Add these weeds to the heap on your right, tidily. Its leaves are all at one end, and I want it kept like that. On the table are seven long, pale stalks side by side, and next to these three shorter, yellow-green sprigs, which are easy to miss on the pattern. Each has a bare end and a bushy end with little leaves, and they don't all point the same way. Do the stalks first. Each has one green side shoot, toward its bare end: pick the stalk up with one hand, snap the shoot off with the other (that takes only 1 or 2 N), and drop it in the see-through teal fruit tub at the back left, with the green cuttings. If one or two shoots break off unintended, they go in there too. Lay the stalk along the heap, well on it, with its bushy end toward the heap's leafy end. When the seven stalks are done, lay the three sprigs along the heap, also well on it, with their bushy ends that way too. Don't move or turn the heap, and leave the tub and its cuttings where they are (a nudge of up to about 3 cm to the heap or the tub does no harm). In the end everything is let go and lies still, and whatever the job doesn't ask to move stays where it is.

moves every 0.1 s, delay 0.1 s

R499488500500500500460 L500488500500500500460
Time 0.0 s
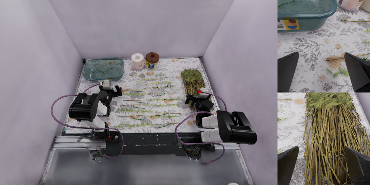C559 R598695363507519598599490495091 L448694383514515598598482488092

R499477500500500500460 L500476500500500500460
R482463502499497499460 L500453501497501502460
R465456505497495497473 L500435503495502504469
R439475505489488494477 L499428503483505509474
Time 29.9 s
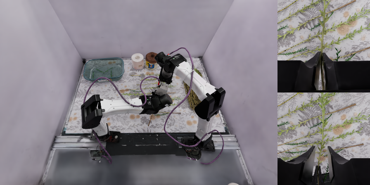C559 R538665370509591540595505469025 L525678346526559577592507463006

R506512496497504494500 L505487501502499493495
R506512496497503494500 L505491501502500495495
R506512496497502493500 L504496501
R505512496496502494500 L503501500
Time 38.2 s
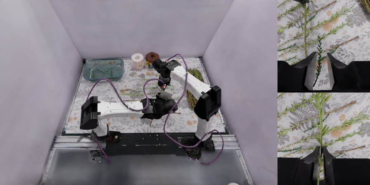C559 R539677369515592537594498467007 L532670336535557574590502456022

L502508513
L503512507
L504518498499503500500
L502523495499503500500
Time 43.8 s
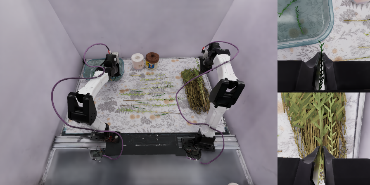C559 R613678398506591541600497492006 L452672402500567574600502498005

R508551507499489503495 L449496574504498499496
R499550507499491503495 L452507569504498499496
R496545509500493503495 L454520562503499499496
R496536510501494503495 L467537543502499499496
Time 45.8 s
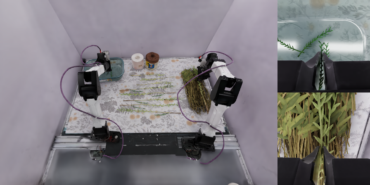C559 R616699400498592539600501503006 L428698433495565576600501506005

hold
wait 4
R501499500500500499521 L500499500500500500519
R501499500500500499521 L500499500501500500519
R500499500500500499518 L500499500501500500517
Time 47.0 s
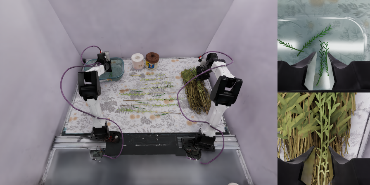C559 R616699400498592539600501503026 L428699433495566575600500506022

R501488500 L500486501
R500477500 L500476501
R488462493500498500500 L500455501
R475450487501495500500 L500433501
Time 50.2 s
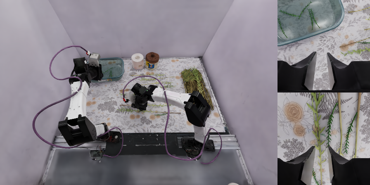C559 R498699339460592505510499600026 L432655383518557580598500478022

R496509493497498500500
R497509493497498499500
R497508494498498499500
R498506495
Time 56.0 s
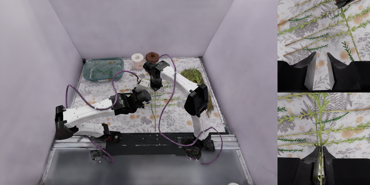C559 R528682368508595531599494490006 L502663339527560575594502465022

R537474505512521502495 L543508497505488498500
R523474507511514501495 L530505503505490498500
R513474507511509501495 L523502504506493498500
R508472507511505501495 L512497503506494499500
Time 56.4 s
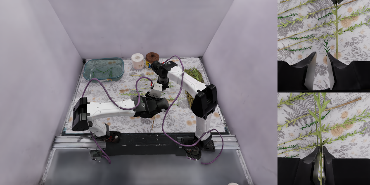C559 R537682367514594531596495472007 L518669337521560577596502472022

R507473506510504501495 L505493502505496499500
R507473505510504501495 L499491502505496499500
R507472505510503501495 L496492501505497500500
R507474505509503500495 L495493501505497501500
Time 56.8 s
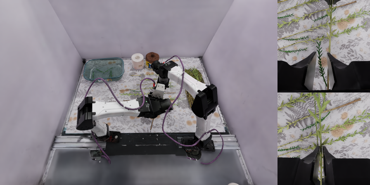C559 R537681368514593533595496470007 L521669338521559578597501474022

R505481504506502500495 L495493501505497501500
R503492502503501500495 L496493501504498501500
L496495501503498501500
L496498501
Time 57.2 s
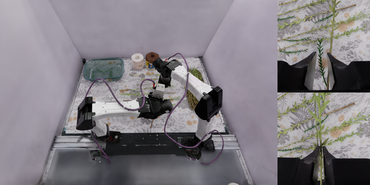C559 R539675369515591539595498468007 L521668338520557580597501476022

L496499500
L498501500
hold
hold
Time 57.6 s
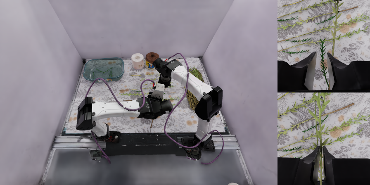C559 R539675369515591539595498468007 L520668338518556581597502477022

hold
L502504508
L505507517499502500500
L505511516
L504516512
L503526504498503501500
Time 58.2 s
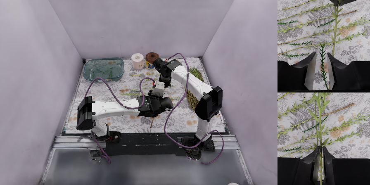C559 R539675369515591539595498468007 L521667341518554582597501477022

L502532501498503502500
L502529501498502501500
L503523501498502501500
L504517501498502500500
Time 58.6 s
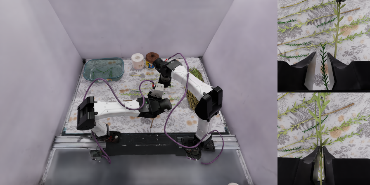C559 R539675369515591539595498468007 L520672342519554582597502477022

L503515501497502501500
L501515500497502502500
L500515500497502502500
L500514500497501502500
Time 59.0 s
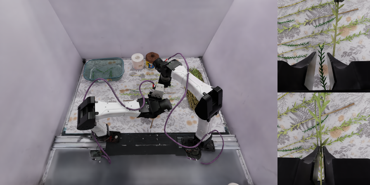C559 R539675369515591539595498468007 L521672342520554582597500476022

L500514500497501502500
L499513500498501502500
L499509501
L499504501
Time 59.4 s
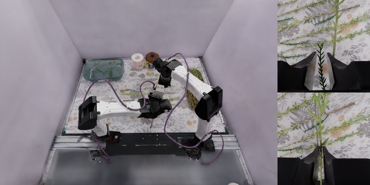C559 R539675369515591539595499468007 L521676342519556581597502476022

hold
hold
hold
hold
L500499500500500500477
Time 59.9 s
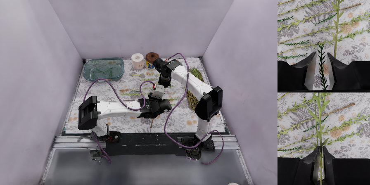C559 R539675369515591539595499468007 L521676342520556580597502475022

L500499500500500500477
L500499500500500500486
hold
hold
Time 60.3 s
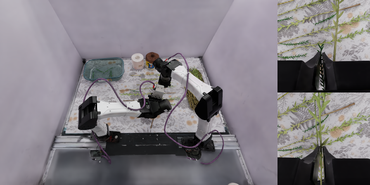C559 R539675369514591539595499468007 L521676342520556580597501475004

hold
L492500500500492500496
L484499500500483500496
L476499499500477501496
L469498497501474502496
L464496493502480503496
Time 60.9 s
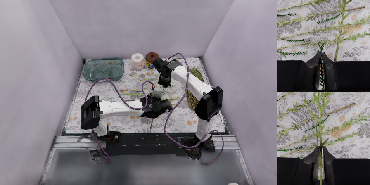C559 R539675369514591539595499468007 L520677342511557581599499487004

R502501499 L463495490502487503496
R503501499 L464485489502494505496
R504500500500500497495 L466475488501498507496
R514500510501499496495 L454464492501500508496
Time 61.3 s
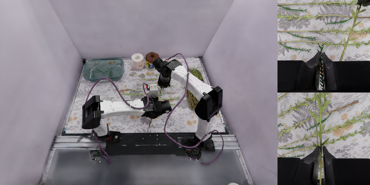C559 R537675368512592538595501467007 L514675342502557582600494502004

R523500520501498496494 L443457497501501509496
R539501534500496497494 L429462511501500506496
R548503545500494499494 L419474522500500504496
R557503553500490500494 L416493536499500506496
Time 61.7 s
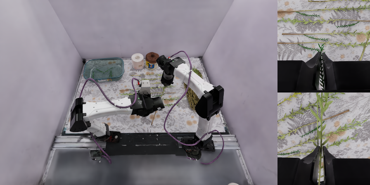C559 R546674374516591539595497468007 L499665342499556583600497503004

R559503556500485502494 L428502545498503505496
R561502553500481504494 L445504555498506504496
R563502549500478504494 L456504561498508503496
R567502538500477504494 L465502566498511501496
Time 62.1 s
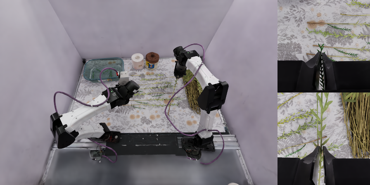C559 R570675391515591539596495473007 L471665357489559580599501513004

R569501530500477504494 L470500570499512500496
R566505516500478505494 L473502573500513499496
R564507508501479505494 L475499576501513499496
R550521501500481505494 L476490581504512497496
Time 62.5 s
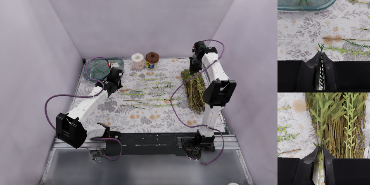C559 R597675399510591539599495486007 L454671376487565575599504513004

R539533502501482505494 L475483585507510497496
R520545502501486505494 L473483585507509497496
R506547506503488505494 L470486583506508497496
R496542511505491505494 L468489581506508498496
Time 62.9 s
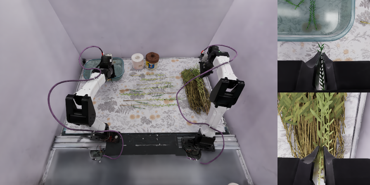C559 R614685396506593536600495496007 L442673400489567573599503511005

R492534513507494505494 L467490580505507498496
R492525514507496505494 L470503573505506499496
R491521512506497505494 L474515567504506499496
R491513511505497505494 L484532546503506499496
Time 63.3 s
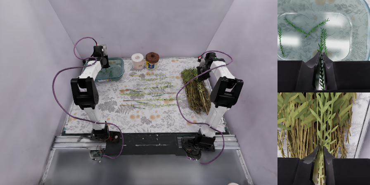C559 R614695396503593537600496501007 L429676423491567574599502510005

R490509509504498505494 L492540534503505499496
R490508506503498505494 L499535521505504499496
R490508504502498505494 L503530516507504499496
R490508503501498505494 L504525511507503499496
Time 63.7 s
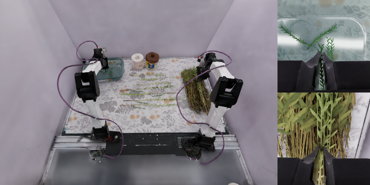C559 R615696398504592539600495502007 L424691431492569572600502509005

R490507502501498505494 L504520511506503499496
R491506502501499505494 L503508512506503499496
R494505501501499504494 L503499512506502499496
R496502501 L503495509506502499496
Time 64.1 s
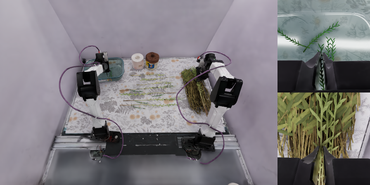C559 R613698398500592540600498503007 L425699431493568573600502508005

R498500501 L503495507505502499496
L503496506504502499496
L503496505503502499496
L503496505503502499496
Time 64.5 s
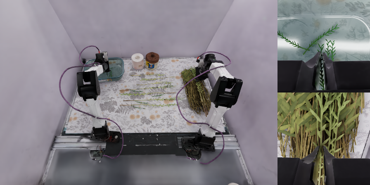C559 R612698399498591541600500504007 L425699432494567574600501507005

L502497503
L502498502
hold
hold
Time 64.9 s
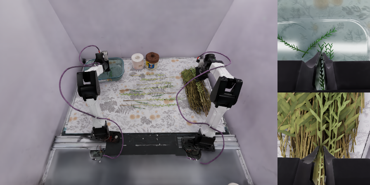C559 R612698399498591541600500504007 L425698434495565576600500506005

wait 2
R500500500500501500520 L499501499499500500522
R500500500500501500520 L499501499499500500522
R500500499499501500518 L500501499499500500519
hold
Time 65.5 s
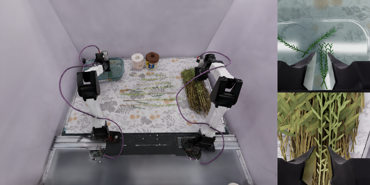C559 R612698399498591541600500503025 L425698434495565576600500506025

hold
hold
hold
R500488498 L500488499
R500477496 L500476500
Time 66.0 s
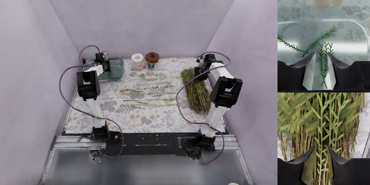C559 R612698398498592540600501503025 L425698433495565576600500506025

R500455494501501499500 L502451499
R499437491503502499500 L504426501
R497417486505506499500 L521414487504504500500
R496401481507510498500 L539411471505509500500
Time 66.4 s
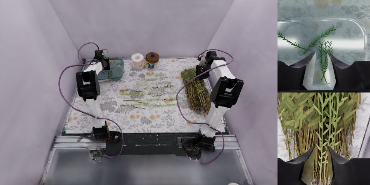C559 R612691397498592539600501502025 L425692433496568573600500506025

R485399471509513498500 L559432452505518499500
R473408462509515498500 L576456442504526499500
R459437454506514499500 L583484435501533498500
R451460454505513499500 L582496437500537498500
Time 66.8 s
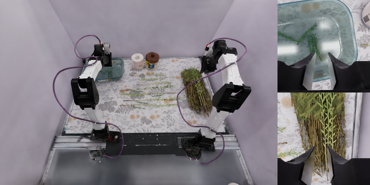C559 R608663392505588547600500491025 L440672421507564576600500490025

R456482459503511499500 L581496440502541498500
R464493466502511499500 L581490440505544497500
R476494478503509499500 L583487438506547496500
R484493485504508499500 L583486437507548496500
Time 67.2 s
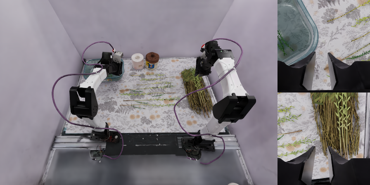C559 R593658379508588547599500484025 L463674402536565567589498454025

R492491492505506498500 L583488435506549496500
R497490496505504498500 L582492433505549496500
R500490499505503498500 L581495431503547496500
R501491500505502498500 L578498430503545496500
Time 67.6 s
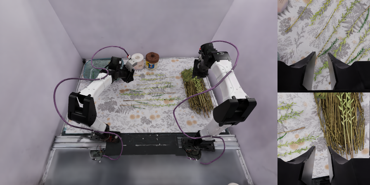C559 R590658376510588547598500479025 L487672385564561546559498419025

R501491500505501498500 L569516435502541496500
R500491500505500498500 L559533442502537496500
R500490501505500499500 L538550460502530496500
R500492502504500499500 L525558478502525496500
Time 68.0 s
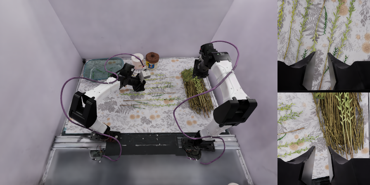C559 R590657376512587548597499478025 L507678366578560517523498403025

R500497502 L515553491503518495500
R500501502 L511544497505513495500
R499503501 L510528499506508494500
R500503500 L509518501505505494500
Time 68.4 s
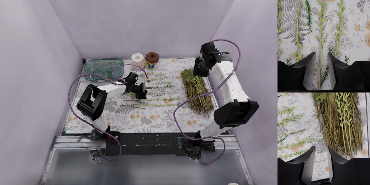C559 R590655376513585551597499477025 L510696362579561504509495400025

R500503500 L508507501504504494500
R500502500 L507501500503503495500
L506498498502503496500
L504498497500503497500
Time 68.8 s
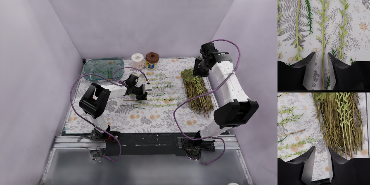C559 R590656376513585551597499477025 L511701363581558505506499400025

L504499496499503497500
L503500495499503498500
L503500496
L502501497
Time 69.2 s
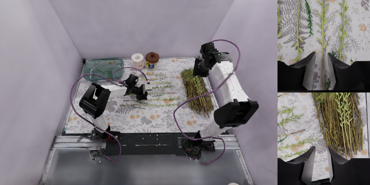C559 R590656376513585551597499477025 L512700362582557504505500400025

L501501498
L500501498
hold
hold
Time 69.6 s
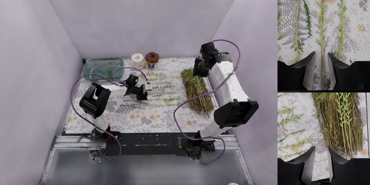C559 R590656376513585551597499477025 L513700362583556503503500400025

hold
L500508500500499500500
L500515500500498500500
L500519500
L501518502
L502511505
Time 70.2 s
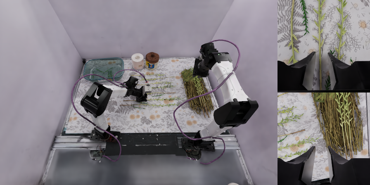C559 R590656377513585551597499477025 L512705361582557502503498400025

L503506506
L502505505
L502505503
L501504502
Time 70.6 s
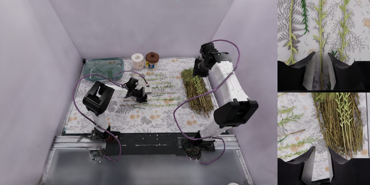C559 R590656377513585551597499477025 L512708362583556503503500400025

L500504501
L499504501498497501500
L498504500498497502500
L498504500498498502500
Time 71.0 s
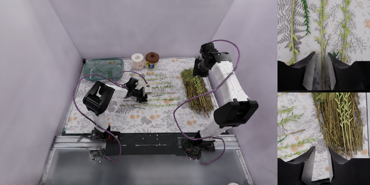C559 R590656376513585551597499477025 L513708362584555503503501400025

L498504500498498502500
L498504500499498502500
L498504500499498502500
L498504500
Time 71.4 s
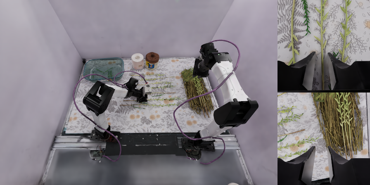C559 R590656376513585550597499477025 L513708362584555504504500400025

L498504501
L498504501
L498504500
L498504500
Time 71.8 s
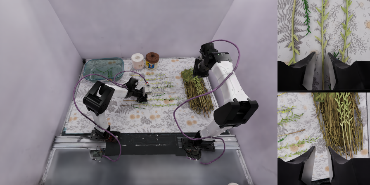C559 R590656376513585550597499477025 L513708362584555504505500400025

L498504499
L498504499
L498504499
L498503499499500501474
L498503498499500501474
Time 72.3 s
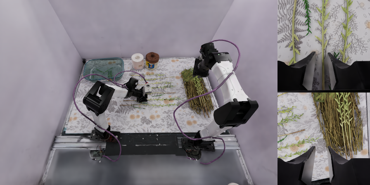C559 R590656376513585551597499477025 L513708363583555505505500400021

L498503498499500501484
L498503499499500501495
L498504499499500501495
L498504499499500501495
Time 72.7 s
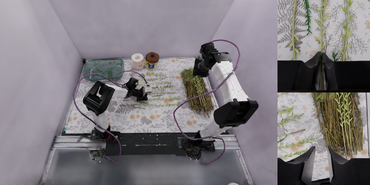C559 R590656376513585551597499477025 L513708363583555505506500400005

L498493499
L498482499
L498462499500497501496
L498441500500494501496
R490502497 L502424501501481499496
R479504495499501501500 L509412505504470497496
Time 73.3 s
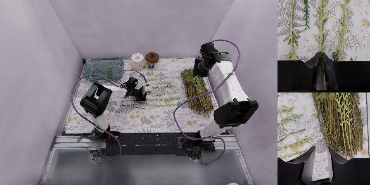C559 R590656376513585551597499477025 L510704361580560507511497401005

R460509490497503501500 L515416502505460495496
R446513485495505501500 L517425499504454495496
R435518481493509501500 L520440496503449495496
R430523480491512500500 L521449494503446494496
